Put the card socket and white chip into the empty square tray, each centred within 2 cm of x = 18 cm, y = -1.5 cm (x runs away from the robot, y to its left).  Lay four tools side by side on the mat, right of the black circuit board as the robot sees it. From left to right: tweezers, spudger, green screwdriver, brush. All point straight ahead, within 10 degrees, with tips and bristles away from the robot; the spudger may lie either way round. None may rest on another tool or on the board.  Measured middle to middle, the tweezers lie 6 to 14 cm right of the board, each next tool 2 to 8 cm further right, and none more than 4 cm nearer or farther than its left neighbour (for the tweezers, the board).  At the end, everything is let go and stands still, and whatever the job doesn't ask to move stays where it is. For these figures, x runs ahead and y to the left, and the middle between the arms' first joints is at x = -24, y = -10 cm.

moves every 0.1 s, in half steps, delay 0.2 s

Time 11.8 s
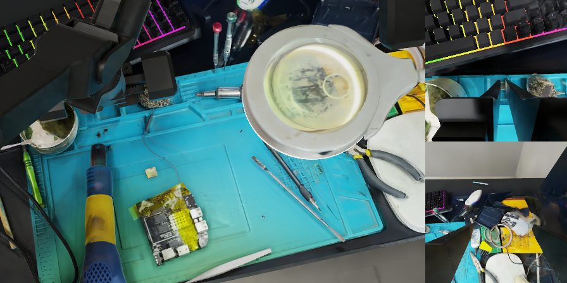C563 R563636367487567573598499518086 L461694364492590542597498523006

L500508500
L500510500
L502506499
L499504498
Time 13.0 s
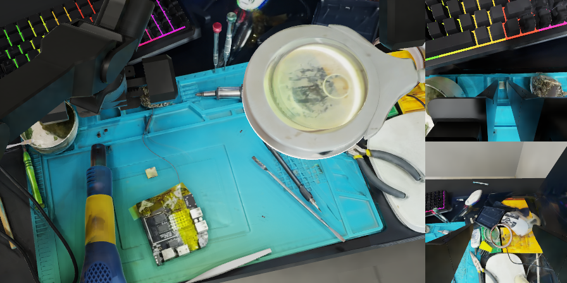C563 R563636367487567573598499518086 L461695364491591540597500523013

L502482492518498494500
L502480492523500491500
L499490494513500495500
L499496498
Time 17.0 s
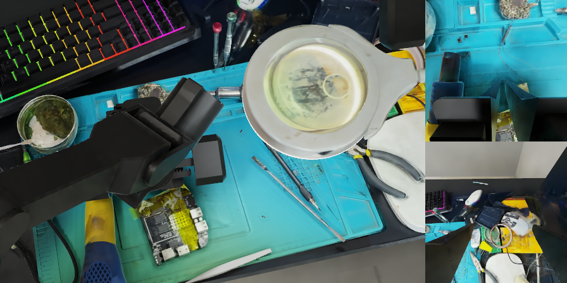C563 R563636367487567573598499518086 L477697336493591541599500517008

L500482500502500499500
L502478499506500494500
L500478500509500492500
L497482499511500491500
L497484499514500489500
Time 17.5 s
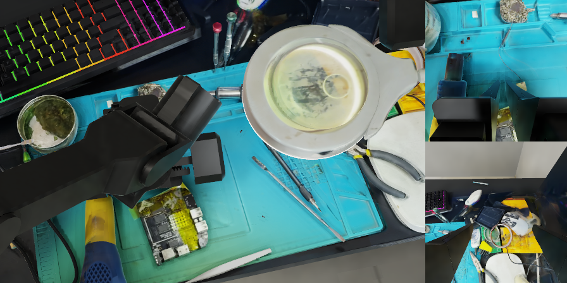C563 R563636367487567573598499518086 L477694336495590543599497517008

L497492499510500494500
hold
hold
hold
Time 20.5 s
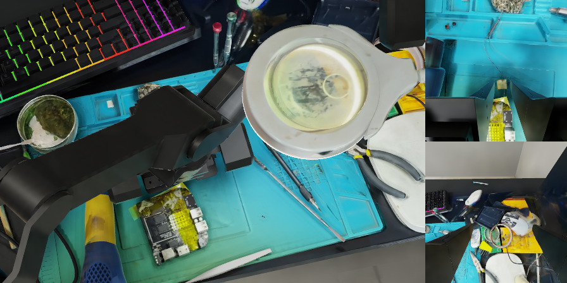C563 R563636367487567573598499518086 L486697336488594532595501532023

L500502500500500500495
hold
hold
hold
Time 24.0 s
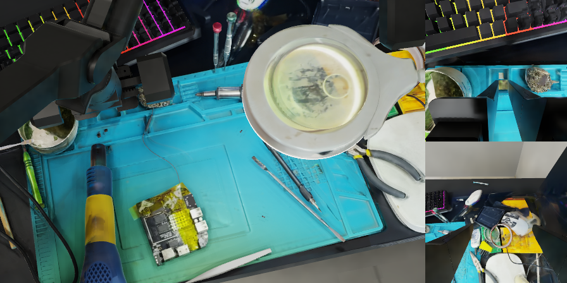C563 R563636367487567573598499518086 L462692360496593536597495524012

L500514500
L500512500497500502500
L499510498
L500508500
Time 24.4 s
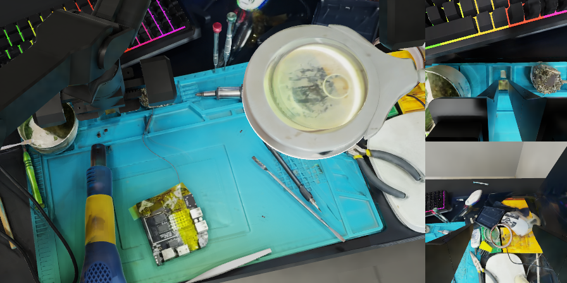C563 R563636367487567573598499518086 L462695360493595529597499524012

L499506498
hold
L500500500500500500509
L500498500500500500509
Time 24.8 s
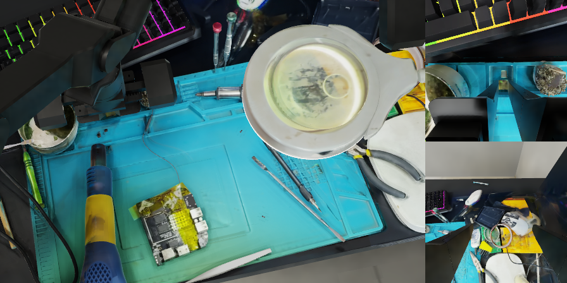C563 R563636367487567573598499518086 L461696359493596529597500524012

L500498500500500500506
hold
L499492498
L500486496
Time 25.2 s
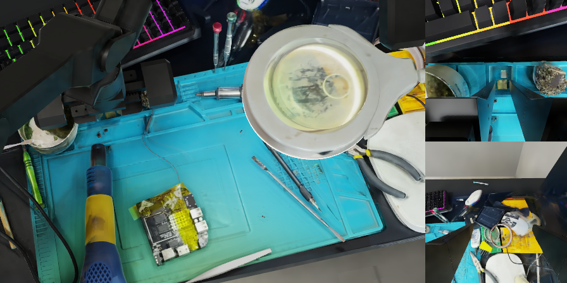C563 R563636367487567573598499518086 L461696359493596529597500524021

L500480493503500498500
L502480492508500498500
L499484494515500494500
L498488492521500492500
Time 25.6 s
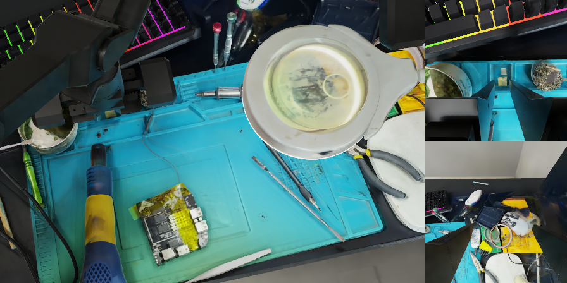C563 R563636367487567573598499518086 L461694359494595530597499524021

L500494496513500495500
hold
hold
hold
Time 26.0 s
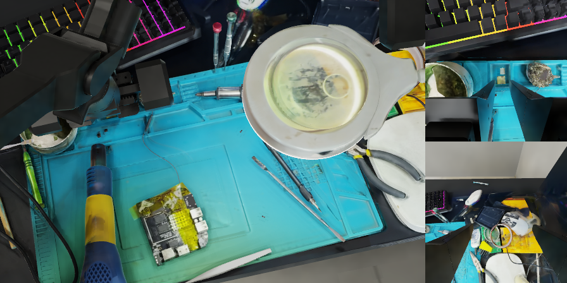C563 R563636367487567573598499518086 L461692358497592539597493523021

hold
L508500493500506500500
L533496478500520500500
L562498451498540504500
L587496427497560507500
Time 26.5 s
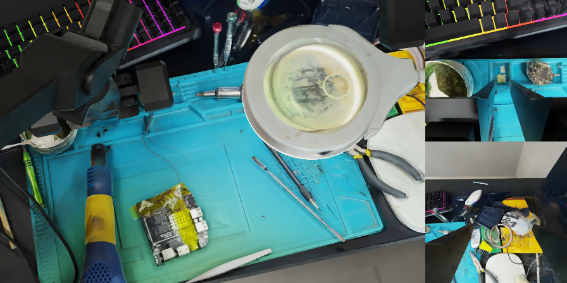C563 R563636367487567573598499518086 L463691356499592539598493519021

L600496405499574505500
L607496387499584505500
L602498374501590506500
L590500367503590505500
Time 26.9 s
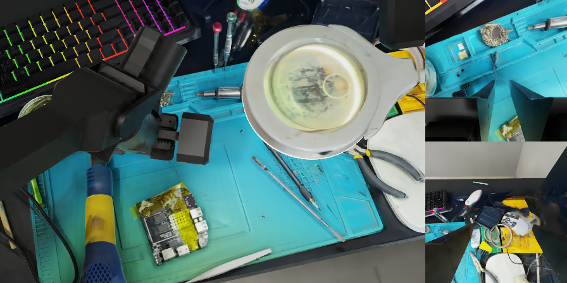C563 R563636367487567573598499518086 L479690342512593536598496478021

L576500366505586504500
L560500374505580504500
L544502390505568501500
L527502416504552500500
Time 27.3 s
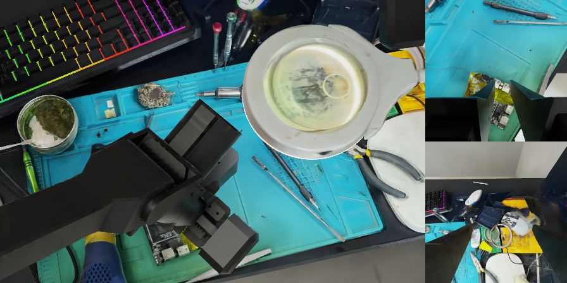C563 R563636367487567573598499518086 L497690314530593523562499422021

L514502450503532501500
L505500481501512502500
hold
hold
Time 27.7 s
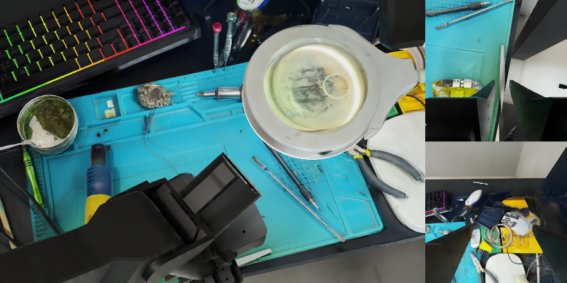C563 R563636367487567573598499518086 L501690303535592516540501408021

hold
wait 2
L503508501494502506506
L504520502489502513506
L502514503491502512500
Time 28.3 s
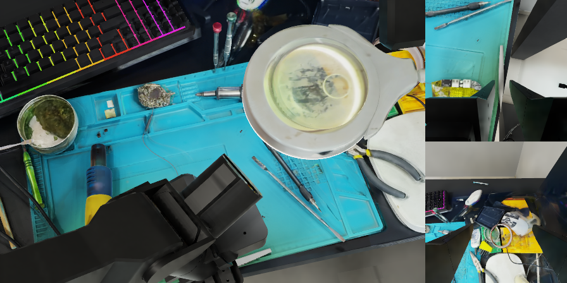C563 R563636367487567573598499518086 L501690303535592516540500409021

L501514502493502509500
L501516502495502508500
L503516501496502505500
L503516501498500504500
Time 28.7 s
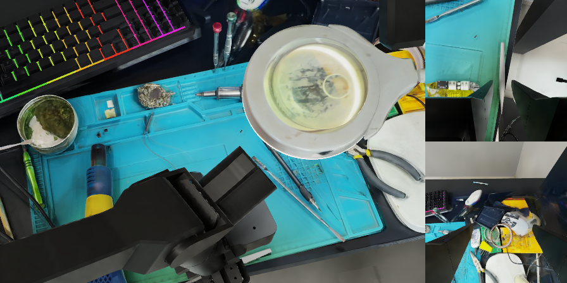C563 R563636367487567573598499518086 L502693303528595510540498408027

L503514501498500504500
L501512502
L503510501
L503510501
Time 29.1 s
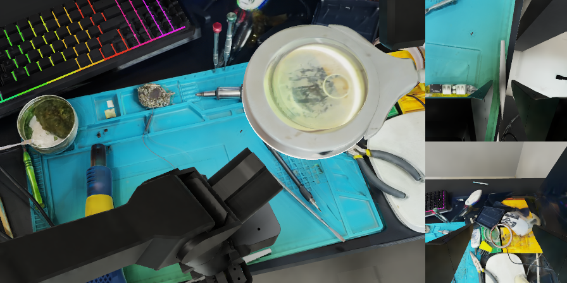C563 R563636367487567573598499518086 L502696303525596508539497408027

L501508502
L498504501498500501479
L500502500500500500479
L500502500500500500492
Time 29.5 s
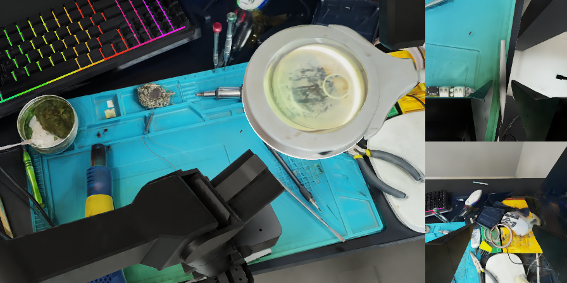C563 R563636367487567573598499518086 L503697304525596508539497408015

hold
hold
hold
L499494498497500502500
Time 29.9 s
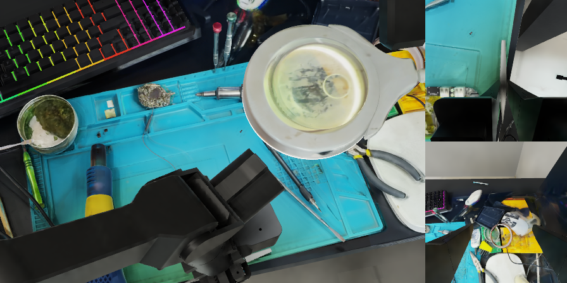C563 R563636367487567573598499518086 L503697304525596508539497408007

L499486498495500503500
L500484500495504503500
L501484502495508503500
L501486506495514503500
L501488509495520503500
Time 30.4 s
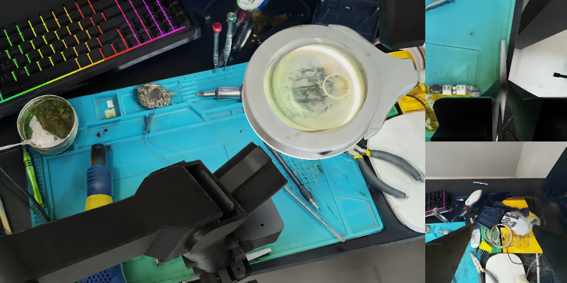C563 R563636367487567573598499518086 L502695304523597504538495408007

L499492505498514501500
L499496503
hold
hold
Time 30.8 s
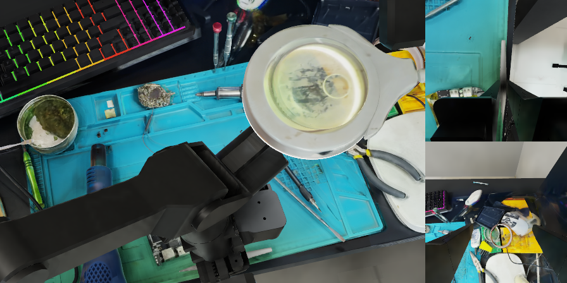C563 R563636367487567573598499518086 L502693305522598499529493404007

hold
L501496509501516502500
L499494514499532503500
L500492519499540503500
L499496517501538502500
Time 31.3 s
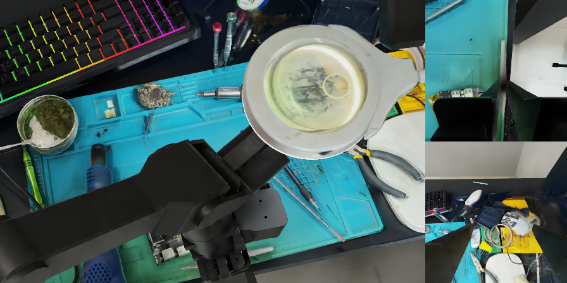C563 R563636367487567573598499518086 L502692307521598497519493402007

L499498517503538501500
L500498519503540501500
L498498520503540498500
L498498520502538496500
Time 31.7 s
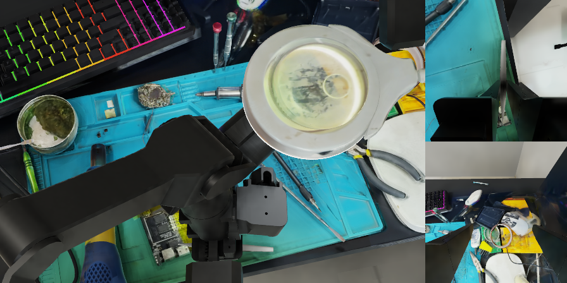C563 R563636367487567573598499518086 L502692310519598493496493400007

L498500520502538496500
L500500519504540495500
L497502518504538495500
L498500520503538493500
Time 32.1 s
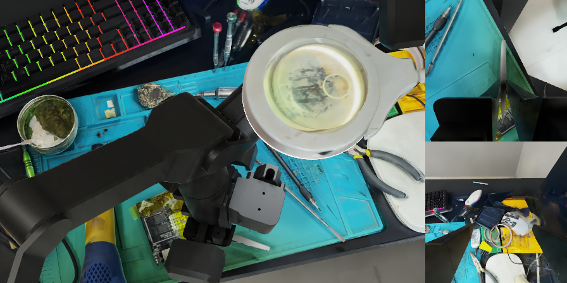C563 R563636367487567573598499518086 L502692315520597488466495406007

L498500520503538493500
L498500520503538493500
L498500520503540493500
L501500521502540492500
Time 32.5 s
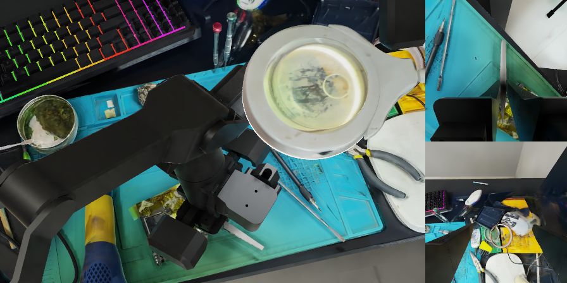C563 R563636367487567573598499518086 L502692319521597485443499418007

L499498522500540493500
L499498522500538493500
L501496521501540495500
L500498519501538495500
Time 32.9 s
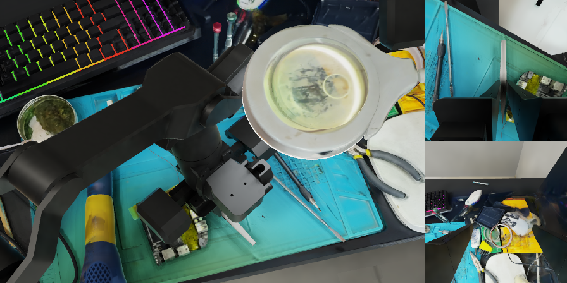C563 R563636367487567573598499518086 L502692323521595479423503437007

L497498518500538496500
L499500517501540495500
L499504517501538495500
L499508517501538495500
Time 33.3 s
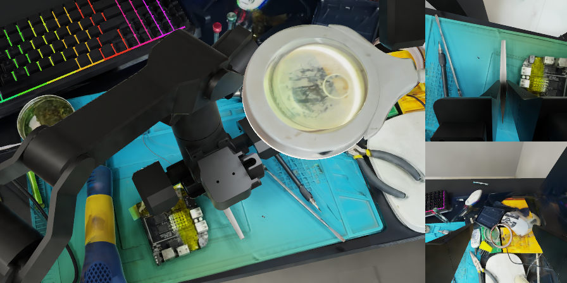C563 R563636367487567573598499518086 L502692327519595474409507459007

L498514513502526496500
L500518504502516499500
L500514500500506500500
L500510500
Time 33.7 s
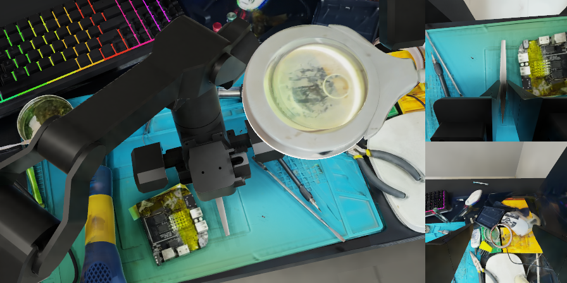C563 R563636367487567573598499518086 L502694329517594471403510477007

L500508500
L500508500
hold
L501498502500500500509
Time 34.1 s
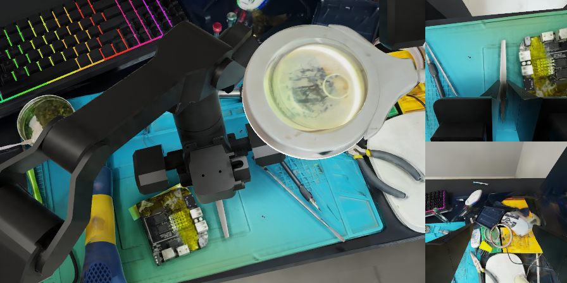C563 R563636367487567573598499518086 L502696329516594471403510478007

L500498500500500500509
L500500500500500500507
L500500500
L499490503503500501500
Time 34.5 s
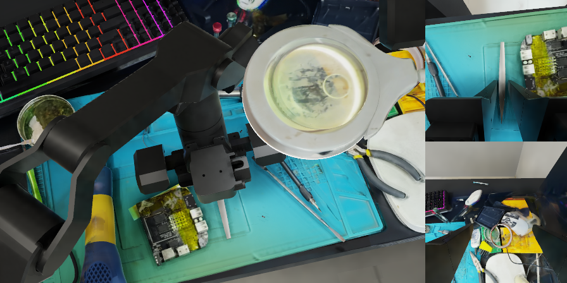C563 R563636367487567573598499518086 L502696329516594471403510478017

L495480508505498501500
L496482509512496500500
L496486512517494501500
L497492511523490500500
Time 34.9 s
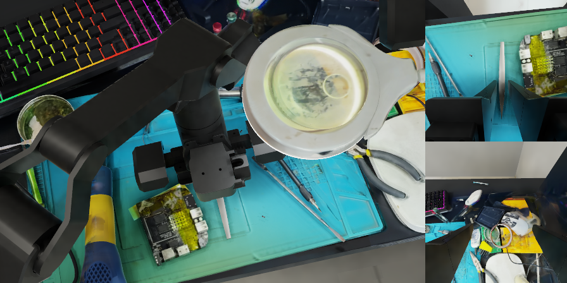C563 R563636367487567573598499518086 L502694330516595473403510478017

L494492510526488501500
L493492509529484499500
L492490510533482497500
L496494505521488497500
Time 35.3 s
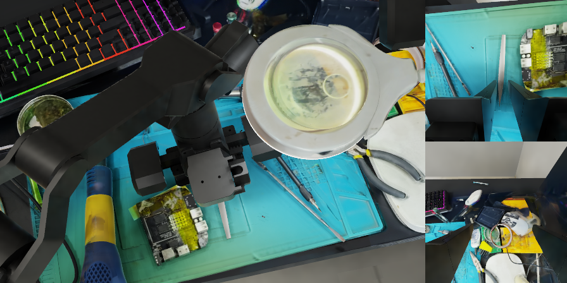C563 R563636367487567573598499518086 L500691332516598492405514473017

L497498502506496499500
hold
hold
hold
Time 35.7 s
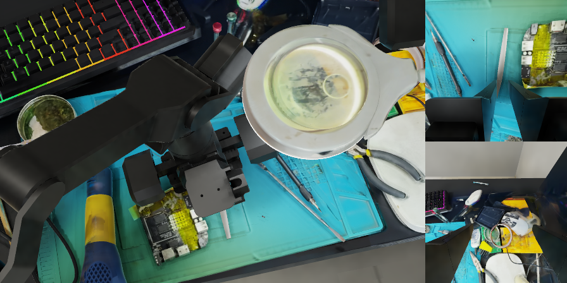C563 R563636367487567573598499518086 L499691332518598502407518469017

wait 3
L500502500504500502500
L497506495509496511500
L490512492517488520500
L487512489524484525500
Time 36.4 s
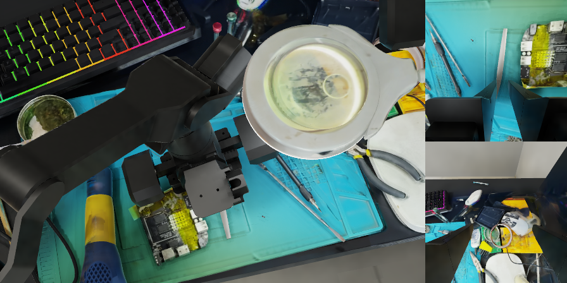C563 R563636367487567573598499518086 L499691332516599504406516469017

L485508490531482528500
L485504490534482526500
L488498491534484522500
L490494492528488516500
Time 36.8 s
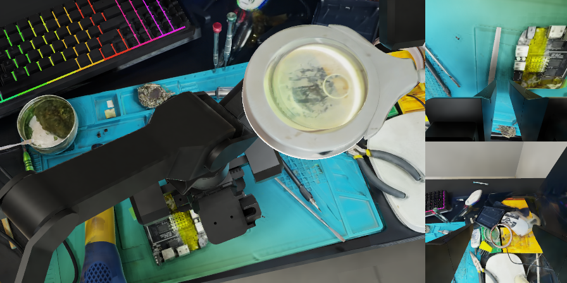C563 R563636367487567573598499518086 L497693330498598521408506462017

L493494497520492509500
L497496499509496504500
hold
hold
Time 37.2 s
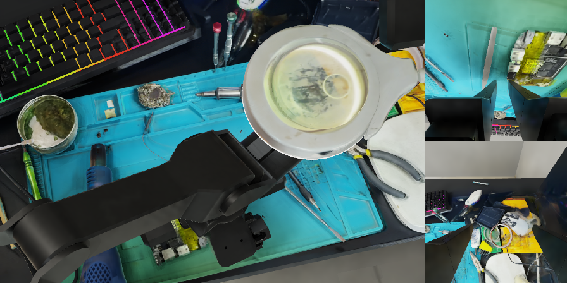C563 R563636367487567573598499518086 L496692329487592537410504457017

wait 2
L518500499504498495500
L570496496510494482500
L634492483516490465500
L677488464517486450500
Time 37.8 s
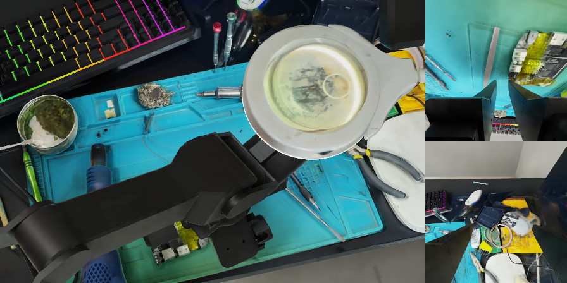C563 R563636367487567573598499518086 L500691329489591540411509456017

L684488448512486446500
L656490442506488452500
L603492455504492467500
L543496482502496487500
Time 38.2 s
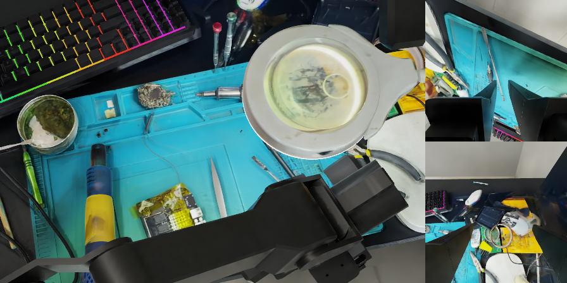C563 R563636367487567573598499518086 L534690319515586549424542450017

L507500500
hold
hold
hold
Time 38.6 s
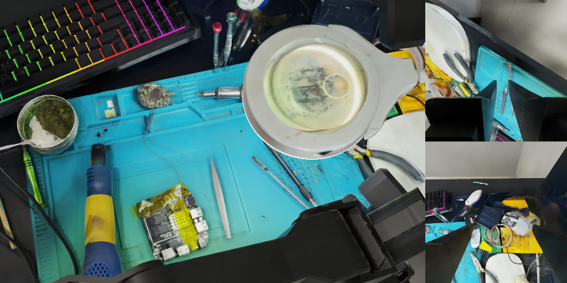C563 R563636367487567573598499518086 L539690317519585550428546449017

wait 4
L501506506495498508489
L505508513490498518489
L504512519490496518500
L500514516490496515505
L501516513494496510505
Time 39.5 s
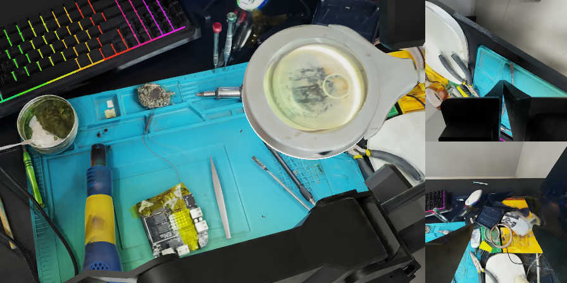C563 R563636367487567573598499518086 L540691320510588546425537446000

L499516510495498508505
L499512510499500503505
L500510507500500500505
L492508495498506504505
